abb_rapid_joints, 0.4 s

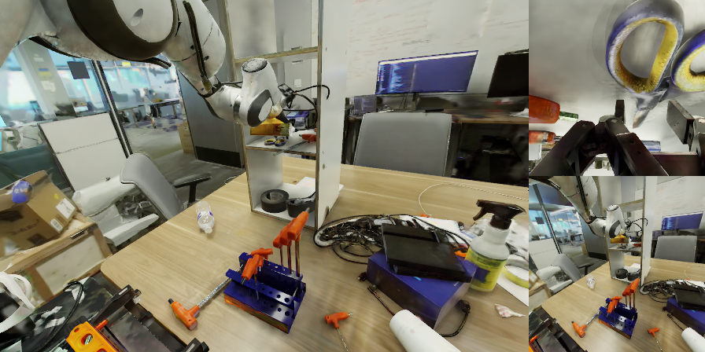R joints -2 46 11 -82 6 170 -18, 876 102 331, 64 17 -74, -26 97 0, 40. Camera 134 -344 553, 73 54 -42, 56 -82 -8
MoveAbsJ [-1.8,46.4,10.6,-82.0,5.6,170.0,-17.9], vmax, fine, tool0;
g_MoveTo 40.3;

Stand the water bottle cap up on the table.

MoveAbsJ [-2.5,42.3,11.1,-85.6,6.0,169.4,-17.9], vmax, fine, tool0;
g_MoveTo 39.7;
